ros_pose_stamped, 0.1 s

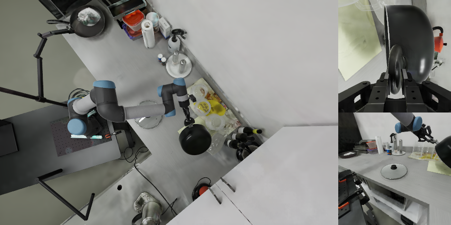R 657 -430 237, -31 -81 -49, -19 -46 87, 14. Camera 490 -398 1473, 7 7 -100, 79 -61 1
pose: {position: {x: 0.6571, y: -0.4297, z: 0.2365}, orientation: {x: 0.849, y: -0.162, z: -0.087, w: 0.495}}
gripper: {position: 0.0143}

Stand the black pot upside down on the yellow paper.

pose: {position: {x: 0.6668, y: -0.3980, z: 0.1800}, orientation: {x: 0.851, y: -0.160, z: -0.092, w: 0.491}}
gripper: {position: 0.0004}
